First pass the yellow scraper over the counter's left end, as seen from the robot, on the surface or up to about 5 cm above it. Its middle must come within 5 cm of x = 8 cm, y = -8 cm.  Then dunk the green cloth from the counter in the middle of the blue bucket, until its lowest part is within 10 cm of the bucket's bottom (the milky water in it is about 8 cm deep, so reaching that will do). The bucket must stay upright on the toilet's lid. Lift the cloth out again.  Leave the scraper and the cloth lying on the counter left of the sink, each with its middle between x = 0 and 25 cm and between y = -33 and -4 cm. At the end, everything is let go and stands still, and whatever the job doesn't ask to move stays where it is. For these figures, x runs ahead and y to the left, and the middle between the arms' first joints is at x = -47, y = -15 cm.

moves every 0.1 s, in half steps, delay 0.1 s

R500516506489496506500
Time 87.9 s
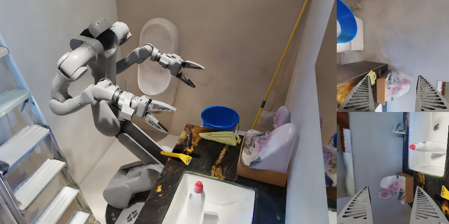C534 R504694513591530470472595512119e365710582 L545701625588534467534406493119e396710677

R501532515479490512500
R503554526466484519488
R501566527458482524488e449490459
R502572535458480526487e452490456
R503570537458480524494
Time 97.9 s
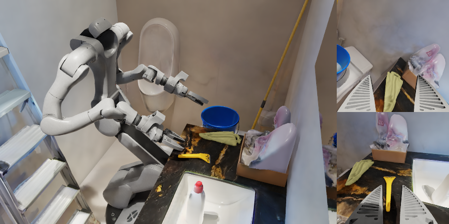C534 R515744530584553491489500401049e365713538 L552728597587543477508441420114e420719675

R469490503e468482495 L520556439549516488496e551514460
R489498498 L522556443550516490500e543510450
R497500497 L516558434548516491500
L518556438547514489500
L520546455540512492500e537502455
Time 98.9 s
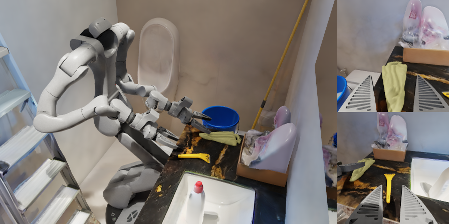C534 R510742531584554491489501401049e359710537 L558749576590542487486498401110e438722660

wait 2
L511518500502500499495
L523536498500502500495
L529542498499502498495
L528544496e502500489
L522538496e496500484
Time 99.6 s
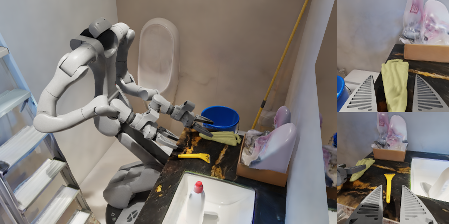C534 R510742530584554491489501401049e359710537 L562756576590542487486500401103e440722660

L512532493
L511528496
L511526496
L508514497498500501460
L504502499498500501460
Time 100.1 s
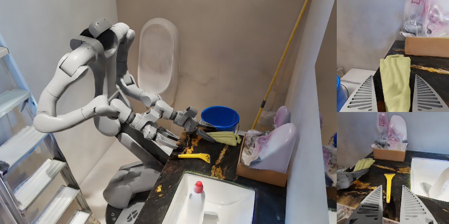C534 R510742530584554491489501401049e359710537 L565764575590542487485500401093e441722658

L502498499498500501460
L499498498500500500462
L499500498500500500476
L499500498500500500494
hold
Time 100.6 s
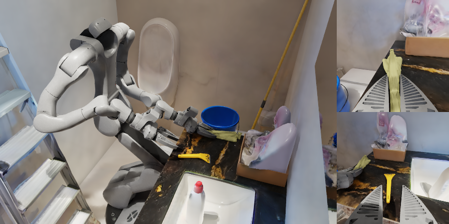C534 R510742530584554491489501401049e359710537 L566764575590542487486499401027e441722658

hold
hold
L500500500500500500507
hold
hold
hold
L500500500500500500505
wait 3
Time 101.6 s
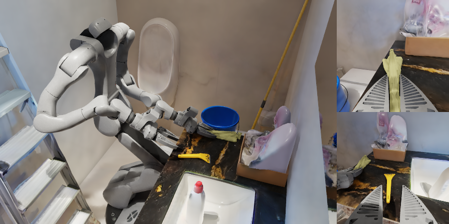C534 R510742530584554491489501401049e359710537 L566764575590542487486499401027e441722658

hold
L500482500
L500464500
L501442504
L501430508
L503426520
L505426530
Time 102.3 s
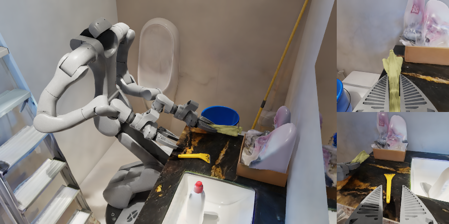C534 R510742530584554491489501401049e359710537 L566752576590542486485499401026e441722657

L504442528
L503460525
L501482515
L500494506e490500497
Le490500497
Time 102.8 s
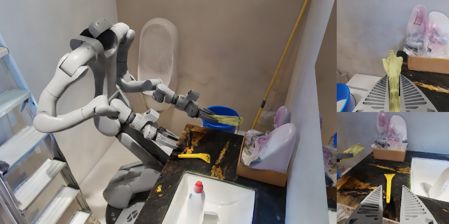C534 R510742530584554491489501401049e359710537 L567742581590542487485499401026e440722658

hold
hold
hold
hold
hold
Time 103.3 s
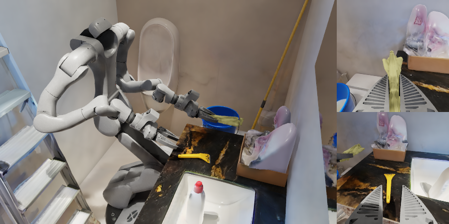C534 R510742530584554491489501401049e359710537 L566742581590542487486499401026e440722658

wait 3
L505500526
L512500551499496503500
L518500585500494506500
L523498604501494508500
L525500621502494506500
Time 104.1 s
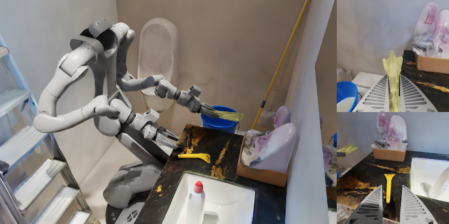C534 R510742530584554491489501401049e359710537 L570741595589545490489499401026e438722662

L521504620500494506500
L518514623501492508500
L517520622502492510500
L512530621501494515500
L507536619501494519500e514492544
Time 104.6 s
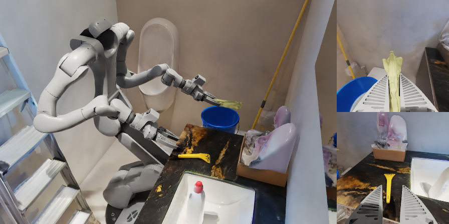C534 R510742530584554491489501401049e359710537 L576745628586552497497499400026e436721673

L506544615499494520500e519490546
L507546617501494519500
L504564609501494521500
L506572602502494523500
L508588585500496523500e539478549
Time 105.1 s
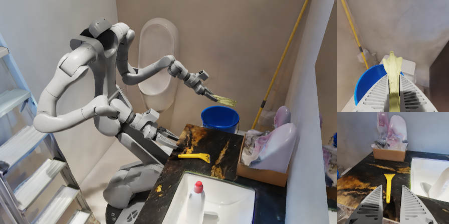C534 R510742530584554491489501401049e359710537 L577758659575566502504499400026e440719683

L510598569498498524500e546472556
L515610552501498525500
L520614525501498525500
L521606505498500524500
L524594506499500522500e577468519
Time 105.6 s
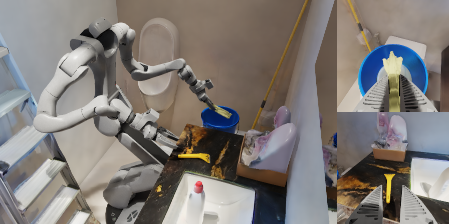C534 R510742530584554491489501401049e359710537 L578787671557582503505500400026e452714691

L525582506500498513500e563466522
L526576518502496506505
L524576513499498504500
L524576506500500506500
L522562509499498504500
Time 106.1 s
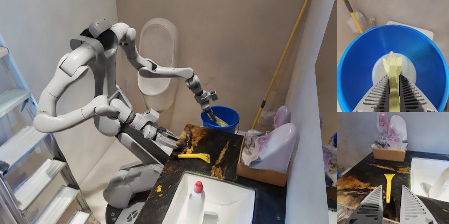C534 R510742530584554491489501401049e359710537 L582810671547588502505500400025e466708692

L522548507499498503500
L517524505
L511502502
L508496504
L505498502
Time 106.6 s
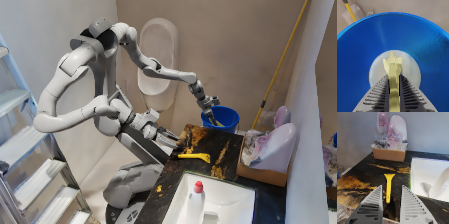C534 R510742530584554491489501401049e359710537 L584818672545589502505499400025e473706690

L505498502
L505498502
L503498501
hold
hold
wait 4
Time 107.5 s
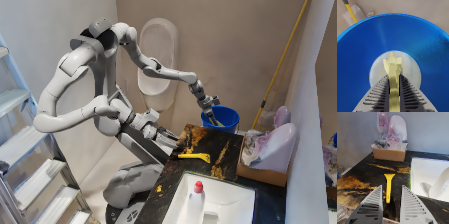C534 R510742530584554491489501401049e359710537 L585818672546589502506499400025e473706690

hold
hold
hold
hold
hold
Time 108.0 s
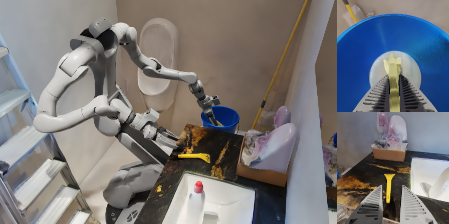C534 R510742530584554491489501401049e359710537 L585818672546589502506499400023e473706690

L500500500500500500505
hold
hold
L500500500500500500505
hold
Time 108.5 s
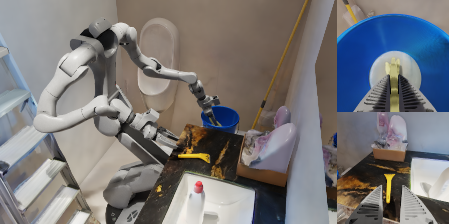C534 R510742530584554491489501401049e359710537 L585818672546589502506499400020e473706690

hold
hold
hold
hold
hold
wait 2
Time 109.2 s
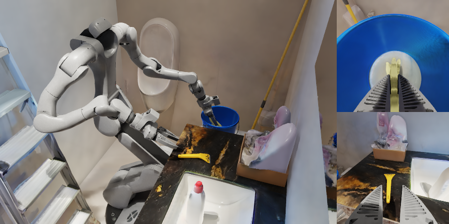C534 R510742530584554491489501401049e359710537 L585818672546589502506499400019e473706690

hold
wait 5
L496474499
L489448500501500496500
L480418499502500493500
L468404495500502494500
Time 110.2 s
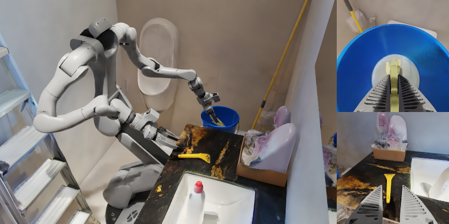C534 R510742530584554491489501401049e359710537 L585809672548587503506500400019e469707692

L470390494500502487500
L471386496502502482500
L472382493502502476500e421504535
L474374493500502472500e421494546
L475372490504500469500
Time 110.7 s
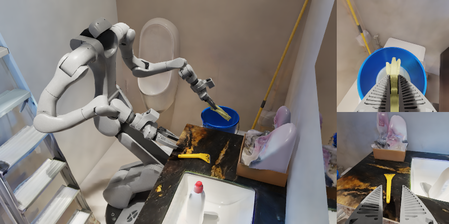C534 R510742530584554491489501401049e359710537 L580778671562578502505498400019e451711697

L472376465504500469500
L470400424500506470500
L470420400498514471500e445492518
L468446384497518474500e460488519
L471460381500518477500
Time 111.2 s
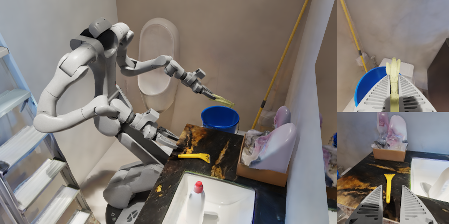C534 R510742530584554491489501401049e359710537 L574751653581558498499498400019e436711700

L472472372499516479500
L477476372498516477500
L476482370498516477500
L475488373498516477500
L476494377499516485500
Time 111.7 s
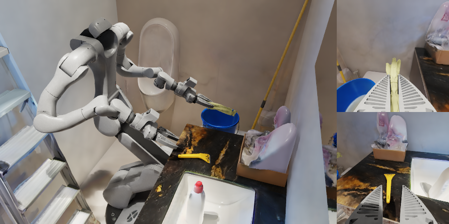C534 R510742530584554491489501401049e359710537 L566745619590541483482499402018e435712698

L477498379500514494500
L479502378499512496500
L478506376499512496500
L480508388499512496500
L482510398499512496500
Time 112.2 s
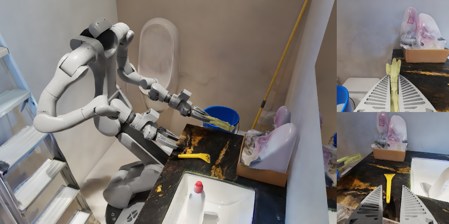C534 R510742530584554491489501401049e359710537 L557748586588536471469499405018e441717687

L490518425499510496500
L495524444499508496500
L498536467
L497546474
L501546485
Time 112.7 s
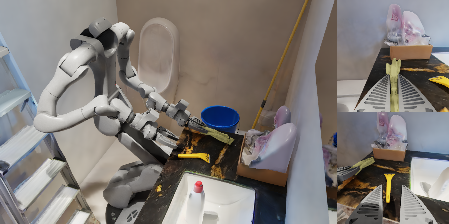C534 R510742530584554491489501401049e359710537 L553755570587534464463498407018e444719680

L504544492
L504526499
L502508499
hold
hold
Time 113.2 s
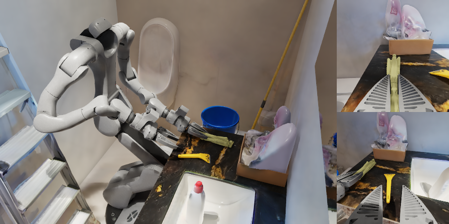C534 R510742530584554491489501401049e359710537 L553762569587534465463498407018e445720678

hold
L501500497502500499540
L501500497502500499540
L500502500500500500524
hold
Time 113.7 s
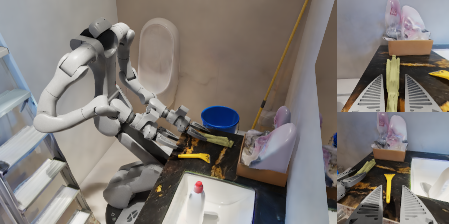C534 R510742530584554491489501401049e359710537 L554761569587534465463499407055e445720677

hold
hold
hold
L492480503
L487458505
L475440513
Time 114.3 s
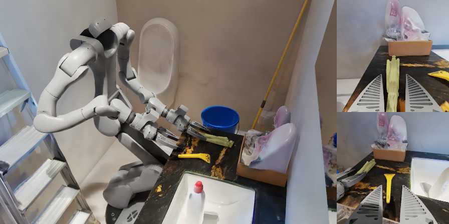C534 R510742530584554491489501401049e359710537 L553759569587534464463499407057e444720678

L465432519
L446432528
L437436536
L445454531
L458468524e457494516
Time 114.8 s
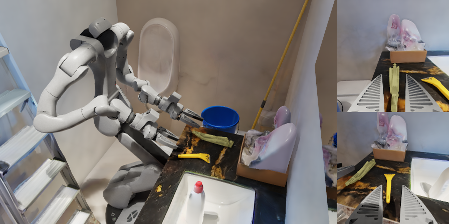C534 R510742530584554491489501401049e359710537 L542742575587533465463498407057e437718685

L477484513e470498505
L489500504
hold
hold
hold
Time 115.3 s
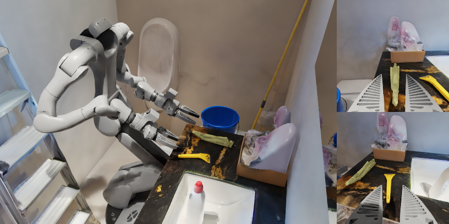C534 R510742530584554491489501401049e359710537 L538739577587534465463499407057e432717687

hold
hold
hold
hold
hold
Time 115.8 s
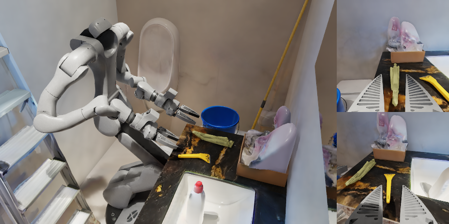C534 R510742530584554491489501401049e359710537 L538739577587534465463499407057e432717687

hold
hold
hold
hold
hold
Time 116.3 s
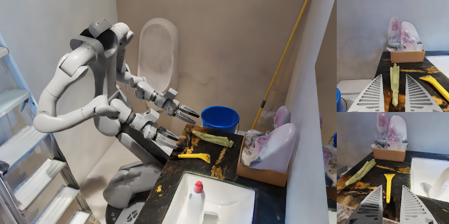C534 R510742530584554491489501401049e359710537 L538739577587534465463499407057e432717687

done
